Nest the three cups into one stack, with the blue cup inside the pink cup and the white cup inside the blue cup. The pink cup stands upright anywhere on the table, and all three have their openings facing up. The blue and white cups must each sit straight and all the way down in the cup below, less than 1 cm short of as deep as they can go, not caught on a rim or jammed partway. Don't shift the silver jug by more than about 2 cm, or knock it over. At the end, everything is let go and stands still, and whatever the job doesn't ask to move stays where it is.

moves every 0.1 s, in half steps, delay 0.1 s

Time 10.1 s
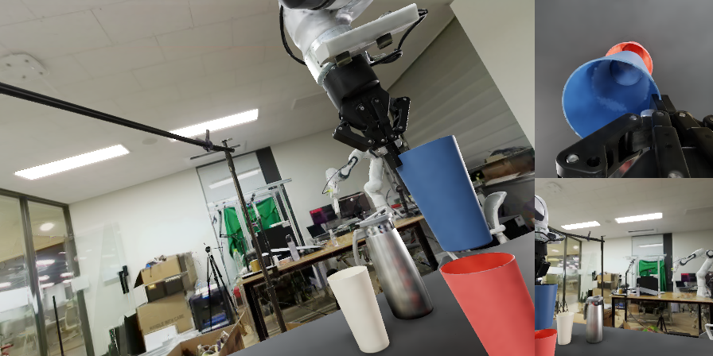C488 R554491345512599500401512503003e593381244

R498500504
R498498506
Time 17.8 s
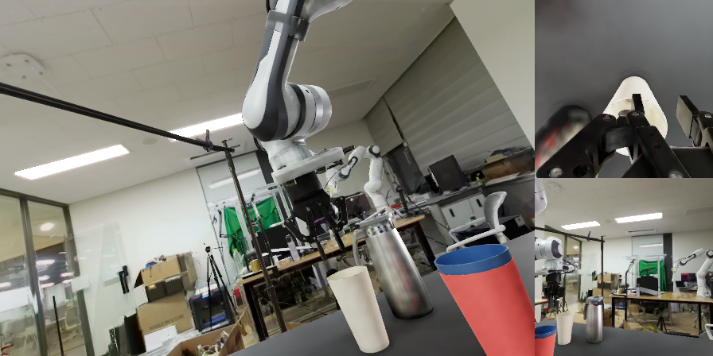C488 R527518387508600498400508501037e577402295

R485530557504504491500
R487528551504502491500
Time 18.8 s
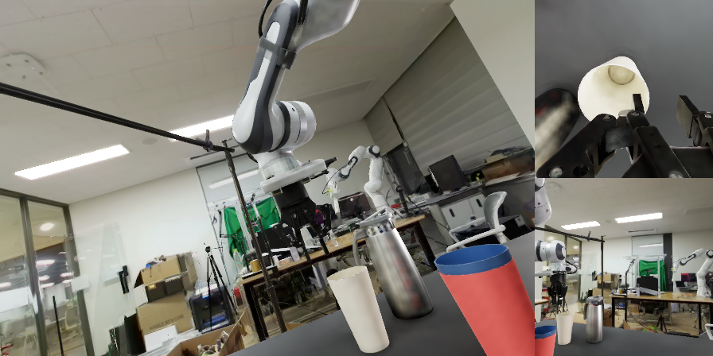C488 R521519397508600497400508501037e574410302

R503528523505502489500
R504528521505502489500
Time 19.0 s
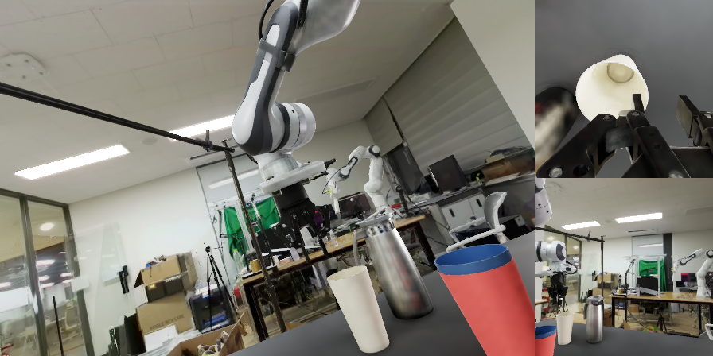C488 R520519397508600497400508502037e574411302

R507526520505502489500
R507528520507502490500
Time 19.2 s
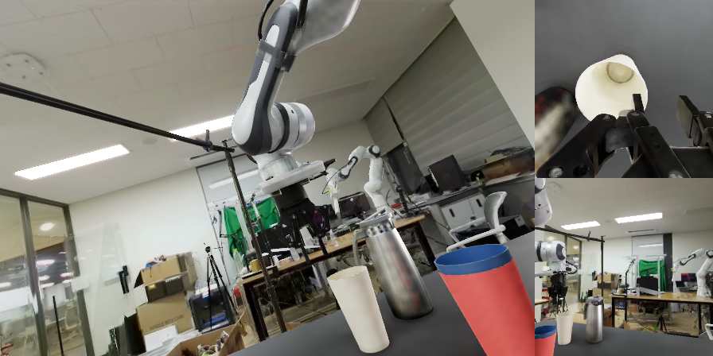C488 R520519398508600498400508501037e573412303

R504526517504502491500
R500518511
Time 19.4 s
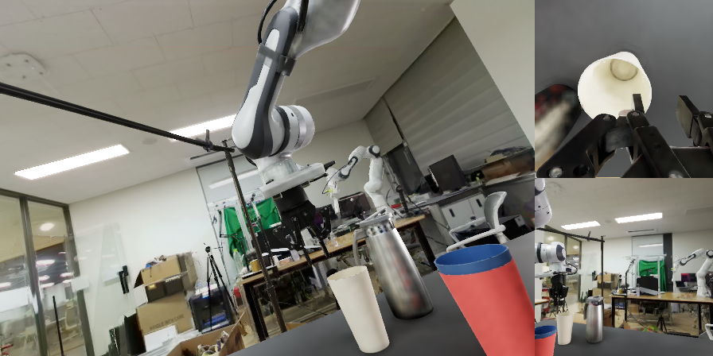C488 R521521399511599499401511502037e572413303

R499508508
R500500504
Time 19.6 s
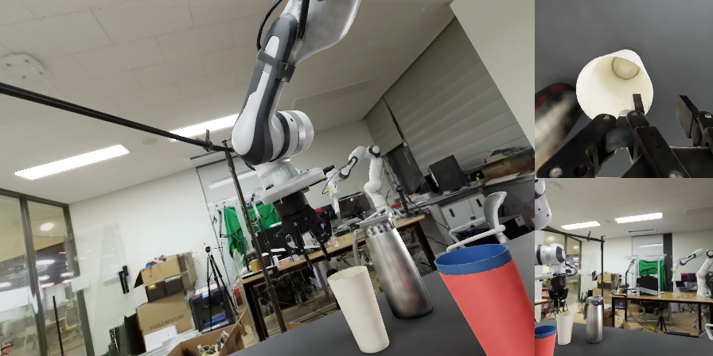C488 R521523400513599499401513502037e571414304

R502494501
R503494499
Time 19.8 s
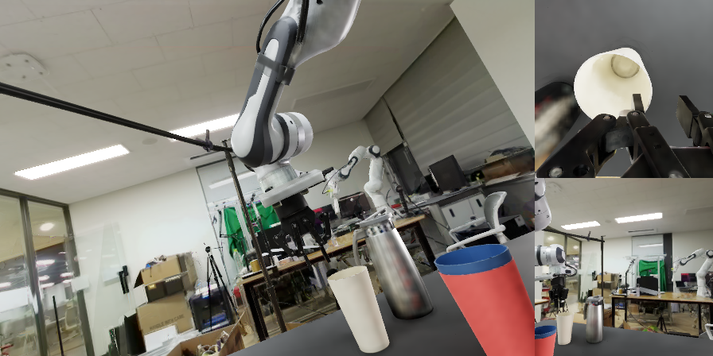C488 R521523400513599500401513503037e571415304

R502496496
R502498494
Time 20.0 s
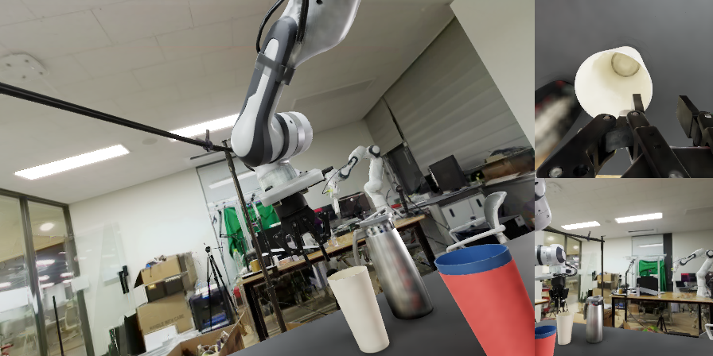C488 R521523401513599500401513503037e571415304

R502498494
R502498494
R502498496
R502498496
R502498496
R502498496
R502498496
R502498496
R502498496
R502498496
R502498496
R502500496
R502500496
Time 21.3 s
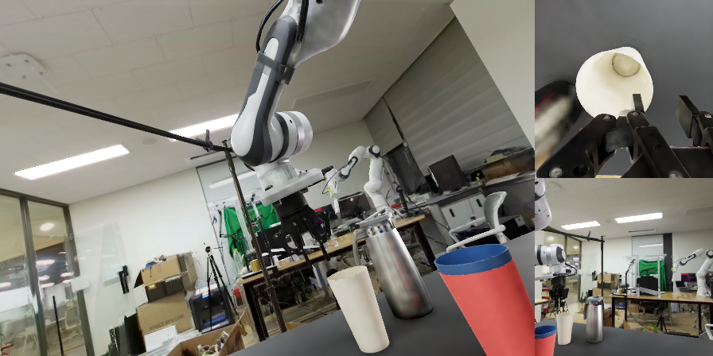C488 R521523400513599500401513503037e571415304

hold
hold
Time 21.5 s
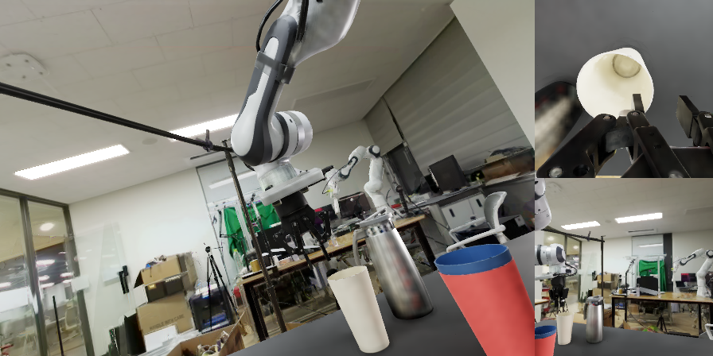C488 R521523400513599499401513503037e571414304

hold
hold
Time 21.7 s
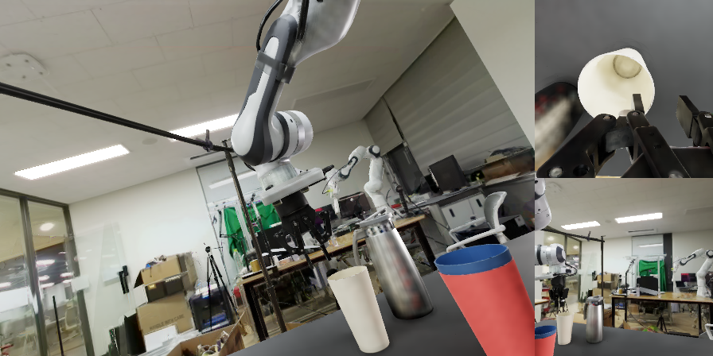C488 R521523400513599499401513503037e571414304

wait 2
R499524502
R503546503
R503560503
R498570510
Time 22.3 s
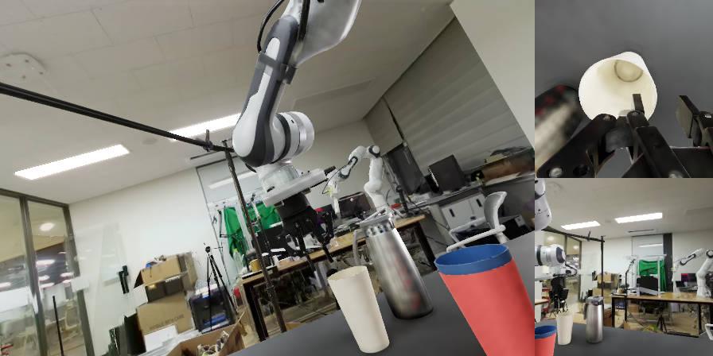C488 R522525399514599498401514503037e571415304

R496568516
R495560517
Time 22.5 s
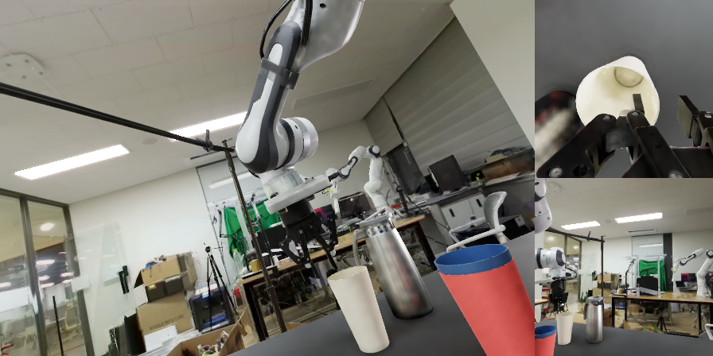C488 R523529398513599497401513502037e571416305

R494544519506500502500
R496528520506500502500
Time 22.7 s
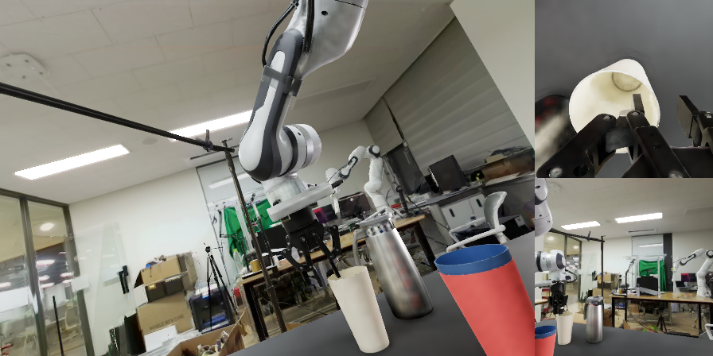C488 R522532398513599497401513502037e571417306

R496518520506500500464
R496512520506500500464
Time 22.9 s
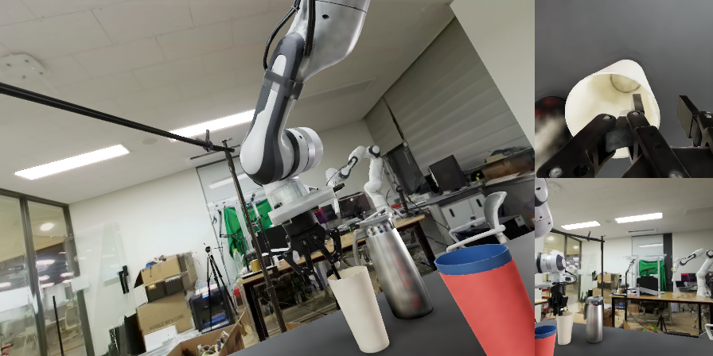C488 R522534398513599497401513502035e571418306

R496512520506500500466
R496512520506500500476
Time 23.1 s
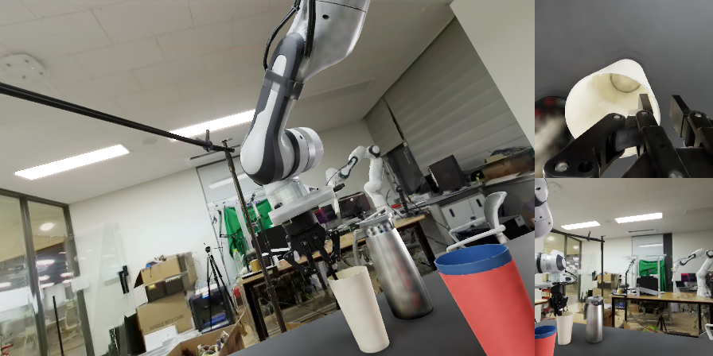C488 R522534398512599497401512502019e571418306

R497512516504500500486
R499510513503500499495
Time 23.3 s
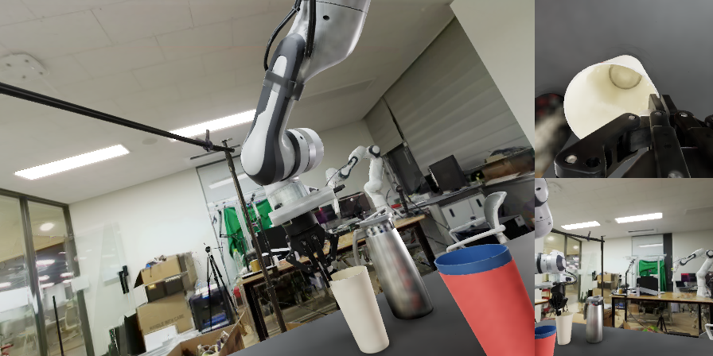C488 R522534399512599498401512502004e571418307

R498510510
R498510510
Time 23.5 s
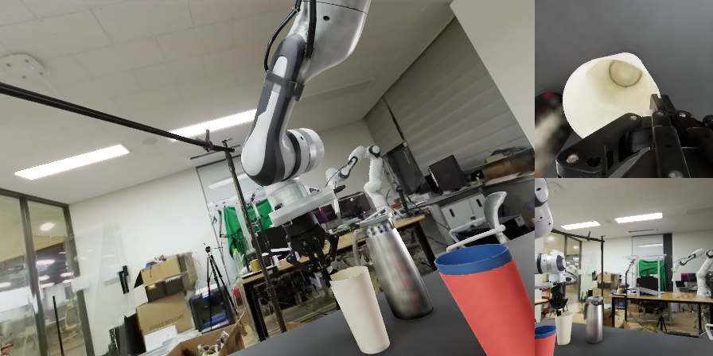C488 R522534399512599499401512502003e571418307

R499510508
R498508506
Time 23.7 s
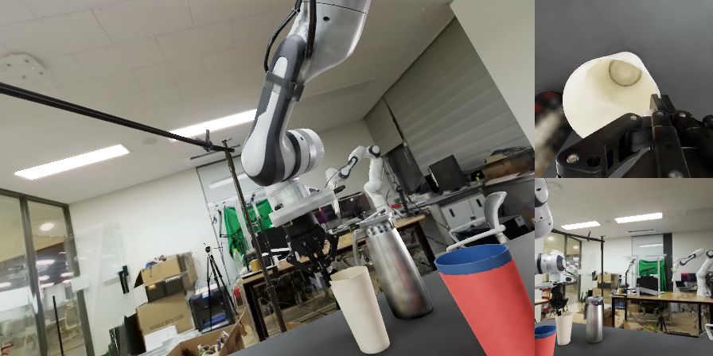C488 R522534400512599499401512502003e571418307

R498508506
R498508504
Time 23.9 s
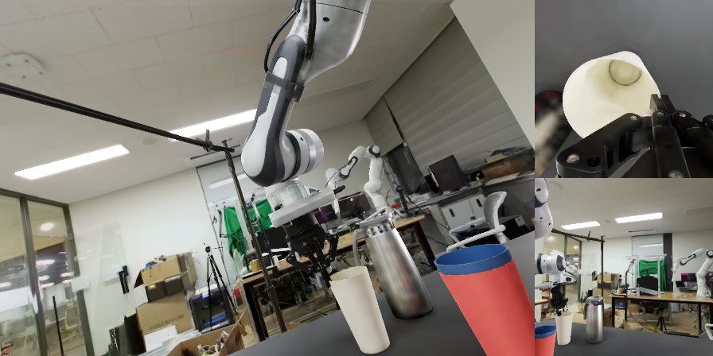C488 R522534400512599499401512502003e571418307

R498508504
R498476504
R498442504
R501398487
R505358467
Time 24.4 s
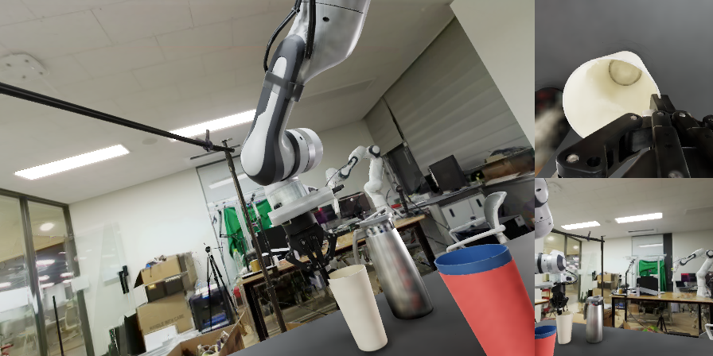C488 R522532401512599501401512502003e571418306

R513336427
R512370425494500498498
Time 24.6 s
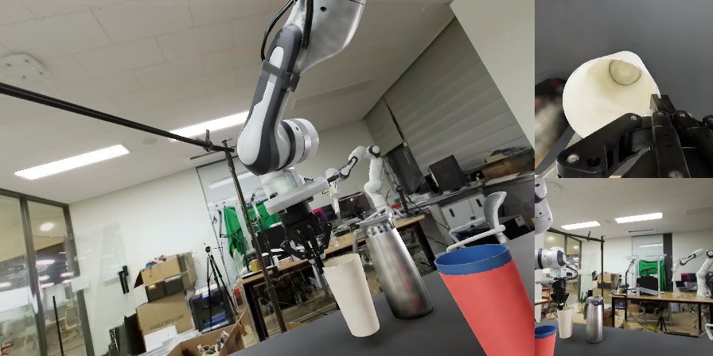C488 R521524402512599503401512503003e572415304

R518378397492500499498
R527388375491502501498
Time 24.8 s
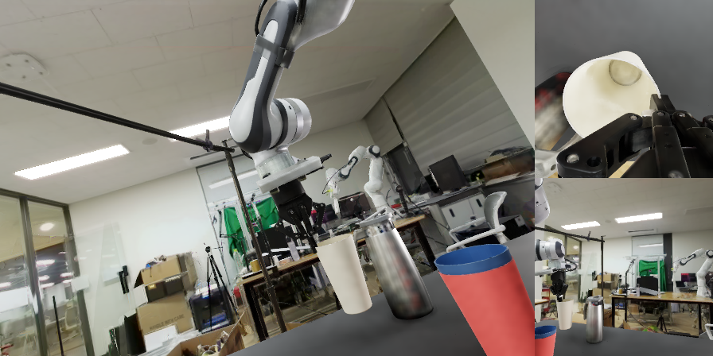C488 R522514400512599504401512502003e573409300

R523416388489504500498
R530408374491504501498
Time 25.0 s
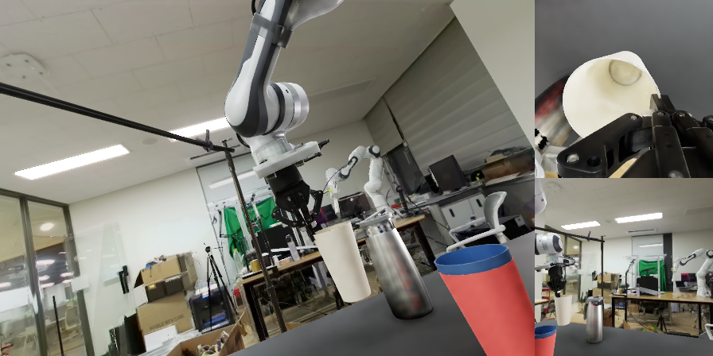C488 R522508395513599504401513502003e574404295

R540406365490504502498
R534426384490504502498
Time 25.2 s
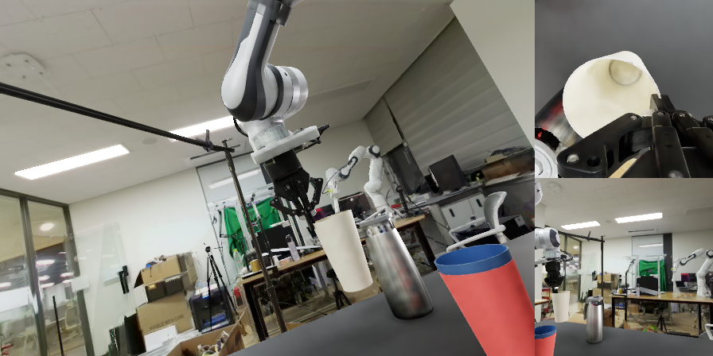C488 R524502390513599504401513502003e576399290

R543420377490502502498
R549428379490502502498
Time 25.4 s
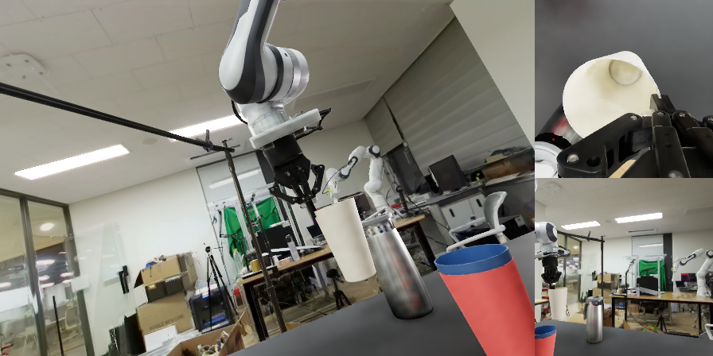C488 R525497384513599504401513502003e578394284

R557432376490502502498
R565442378490500502498
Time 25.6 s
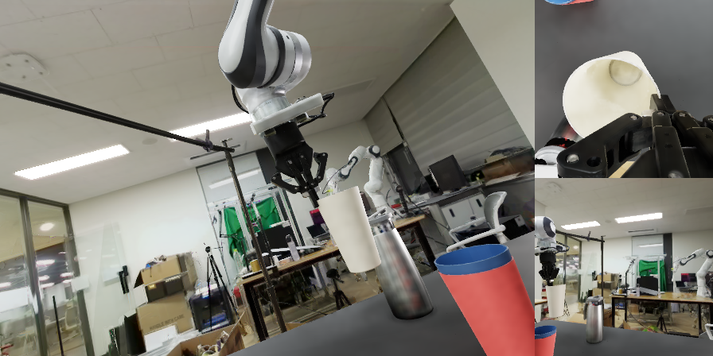C488 R528493379513599503401513503003e580391279

R571452378490498502498
R576466378490498502498
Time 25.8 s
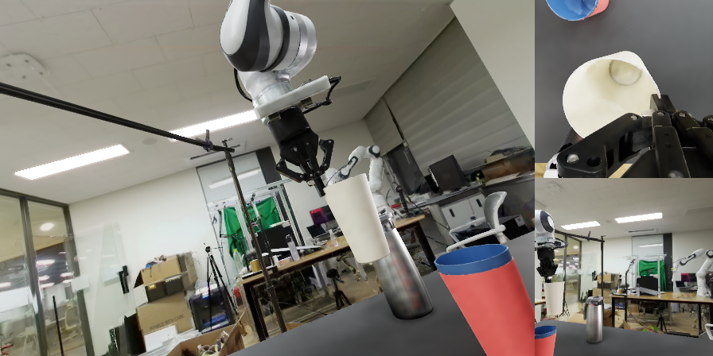C488 R532489373513599503401513504003e583387273

R577476379492498503498
R558484403492498503498
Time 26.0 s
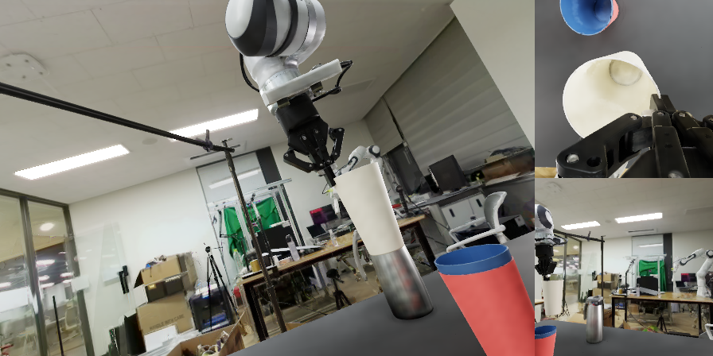C488 R537488367514599502401514504003e585385266

R553490410494498504498
R545494419496498505498
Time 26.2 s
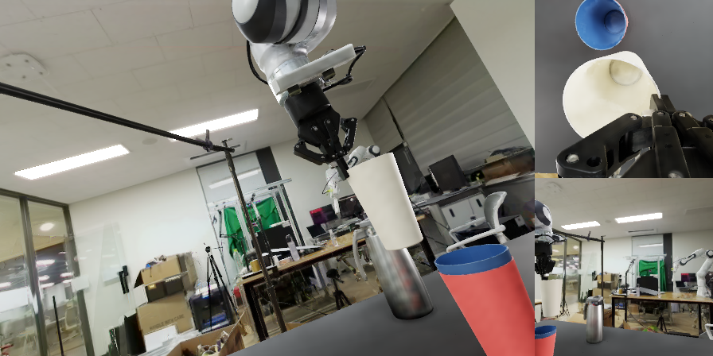C488 R541487362514599501401514504003e587383261

R543498425496498505498
R533496438498498506498
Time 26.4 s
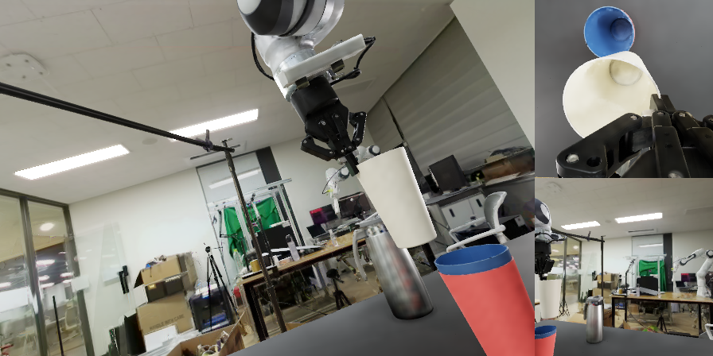C488 R544487358515599501401515503003e588382257

R528496444497498507498
R524496447497498507498
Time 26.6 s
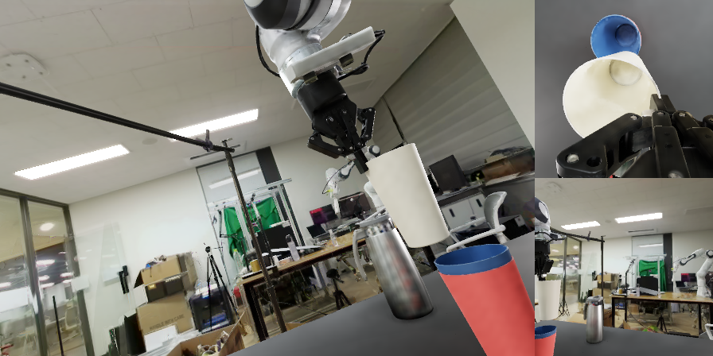C488 R547488355515599501401515503003e589382254

R523496451497498507498
R521496455499498508498
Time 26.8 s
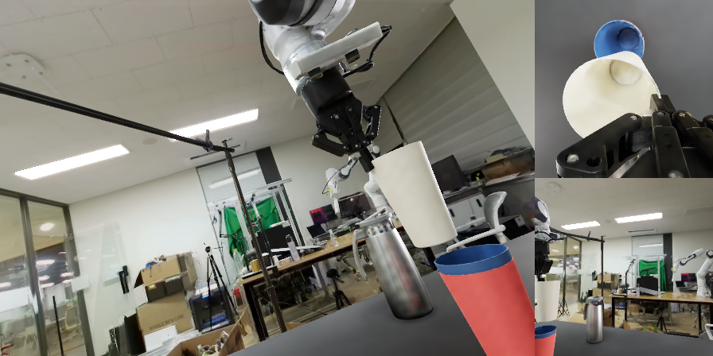C488 R548488353515599500401515503003e590381253

R518494458499498508498
R518494458497498507498
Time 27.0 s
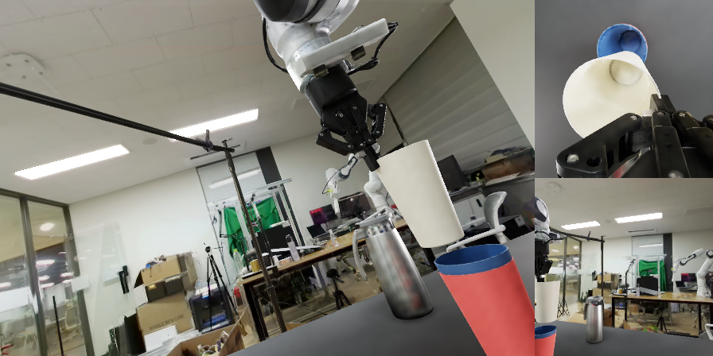C488 R549489352515599501401515503003e591381251

R517494459498498506498
R517494459498498506498
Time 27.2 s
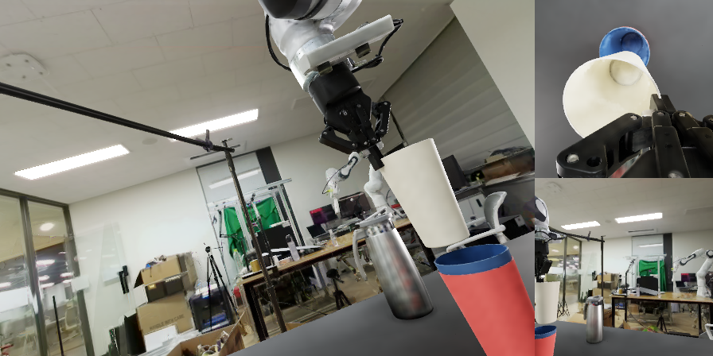C488 R551489351515599501401515503003e591381249

R513494464498498506498
R509492469497498507498
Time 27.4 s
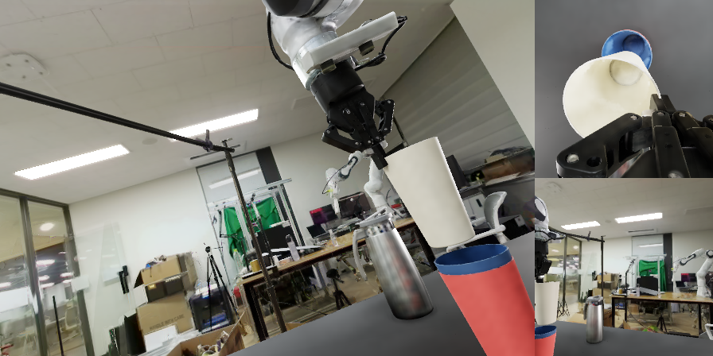C488 R551489349515599501401515503003e592381248

R505492474497498507498
R504492476497500507498
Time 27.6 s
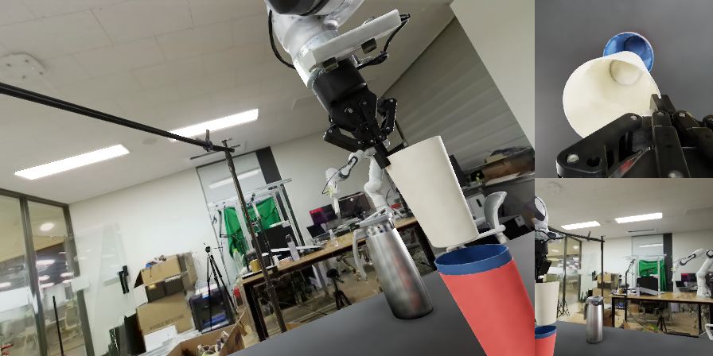C488 R552489349515599501401515503003e592381248

R503492477497500507498
R503492477498500506498
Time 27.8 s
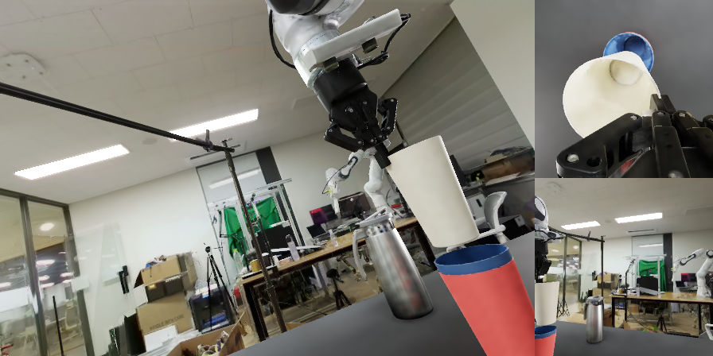C488 R552489349515599500401515503003e592381247

R504490480
R503492484
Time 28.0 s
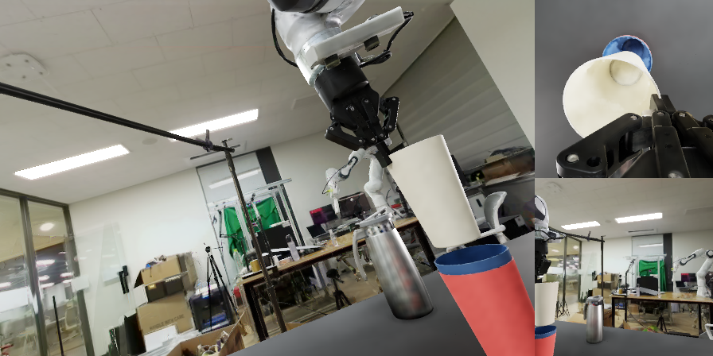C488 R552489348513599500401513503003e592381246

R500496489
R499498493
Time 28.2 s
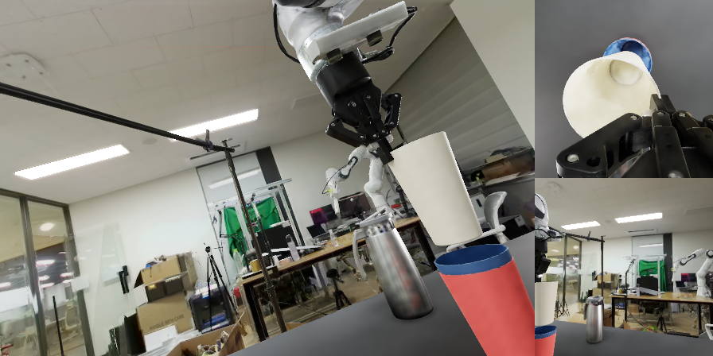C488 R553488346512599500401512503003e593381244

hold
hold
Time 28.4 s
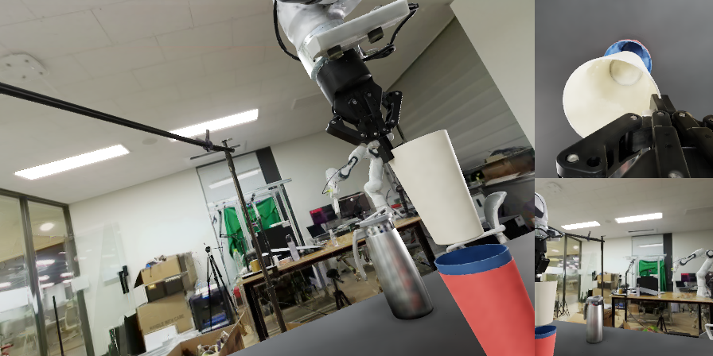C488 R552488346512599500401512503003e593380243

hold
hold
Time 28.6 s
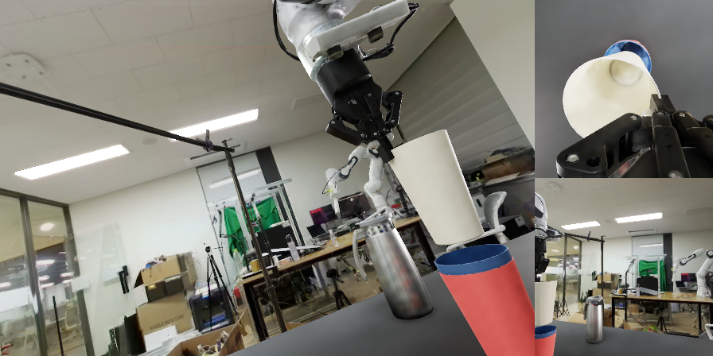C488 R552488346512599500401512503003e593380243

R501528503
R503554503497500501498
R500580504
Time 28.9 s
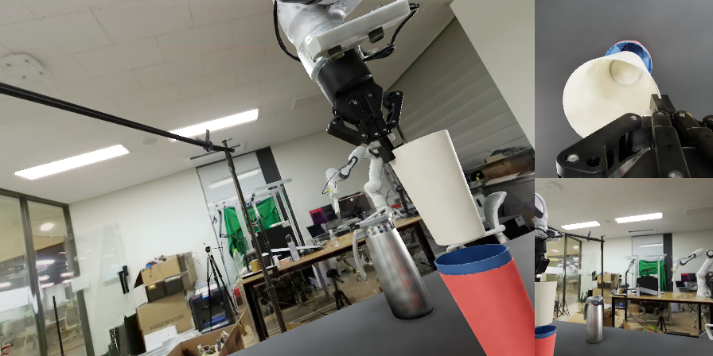C488 R553489345513599500401513503003e593381244

R499596508
R496602509
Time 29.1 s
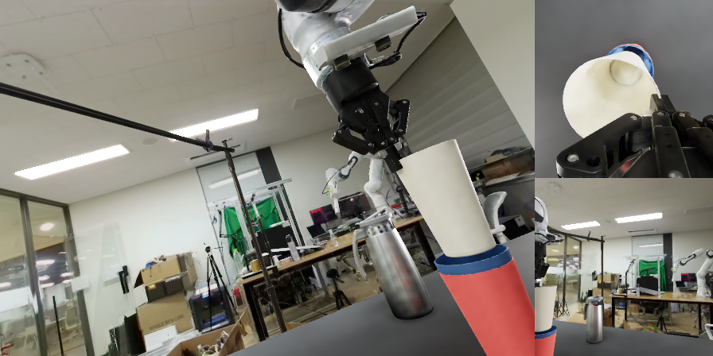C488 R553494345512599499401512503003e592381246

R495602511
R495600511
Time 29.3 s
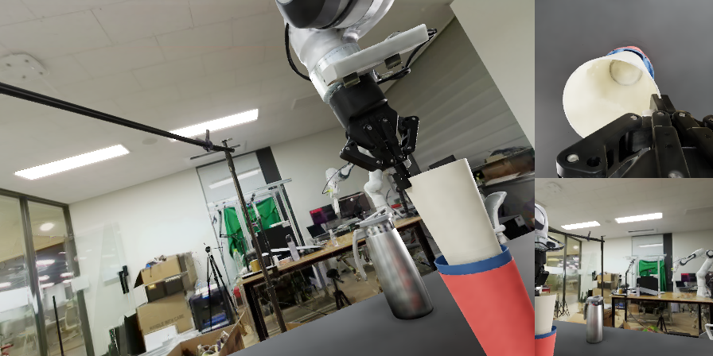C488 R553501345511599498401511502003e591381250

R497594512
R499572513
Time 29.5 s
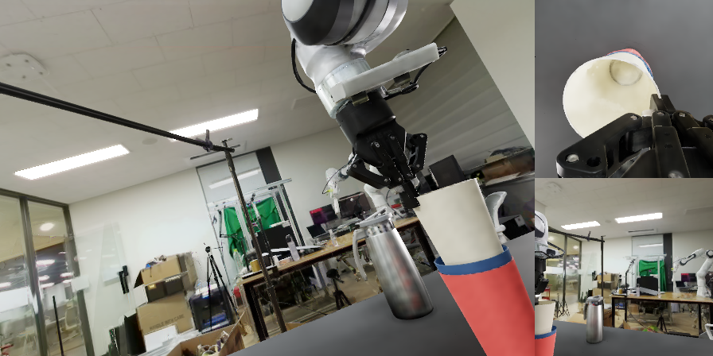C488 R553508344510599497401510502003e590381254

R501562513
R501554513
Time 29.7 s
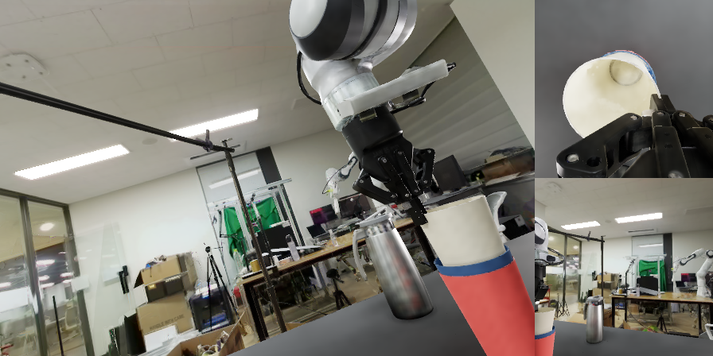C488 R553514345510599497401510502003e589382257

R500550511504500495498
R500546511
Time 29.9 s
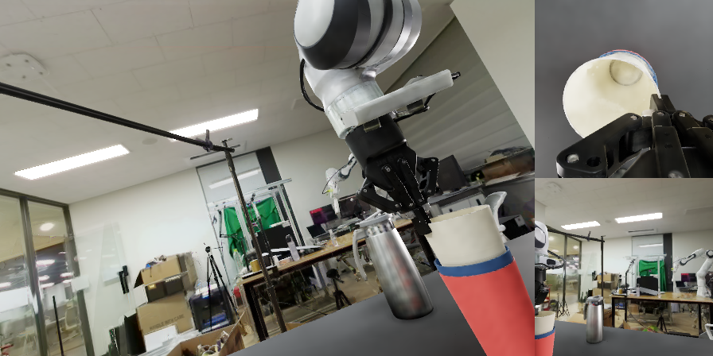C488 R553517345510599497401510502003e589383260

R500536511
R500530511
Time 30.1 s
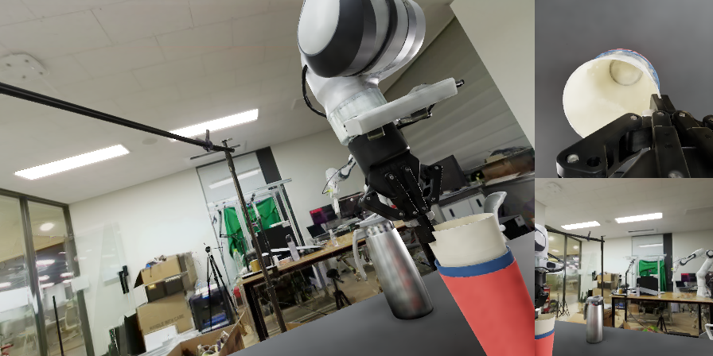C488 R553520345510599497401510502003e588383262

R501528509504502495498
R501528509504502495498
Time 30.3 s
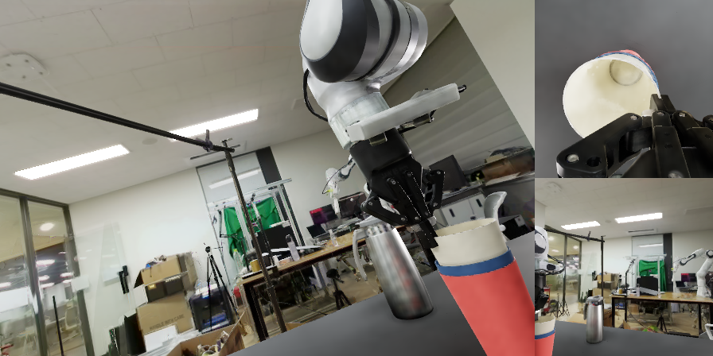C488 R553522345510599496401510502003e588383263

R501530509504502495498
R501530509
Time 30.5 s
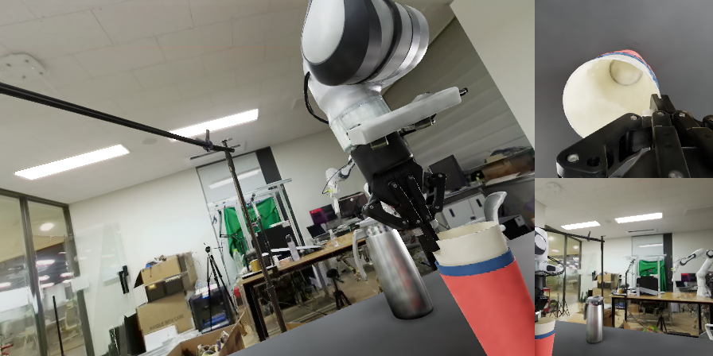C488 R553523345510599496401511502003e588384264

R501528509
R501522509
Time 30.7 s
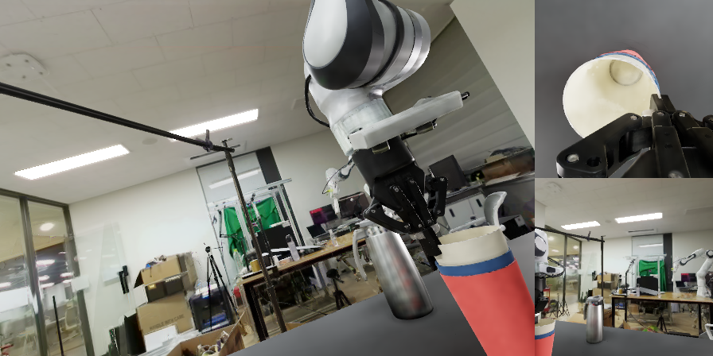C488 R553524345511599496401511502003e587384265

R501516509
R501512509505500498498
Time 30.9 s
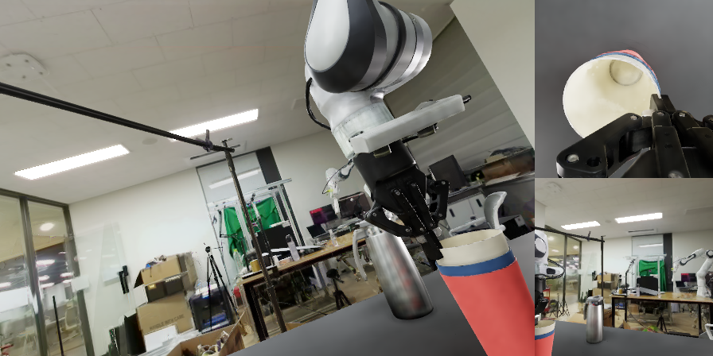C488 R553525345511599496401511502003e587384266

R501510509506500496498
R501508507
